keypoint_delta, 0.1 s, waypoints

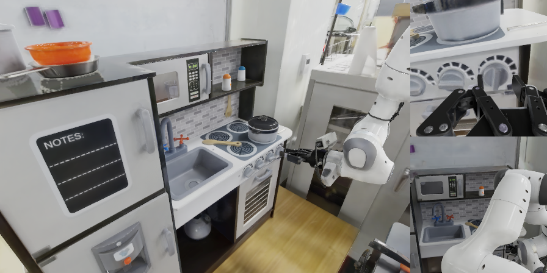R 323 513 764, -68 21 70, 73 18 66, 47. Camera 458, -1 49 87, 100 3 0

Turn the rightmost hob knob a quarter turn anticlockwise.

R510495490503501504497499498
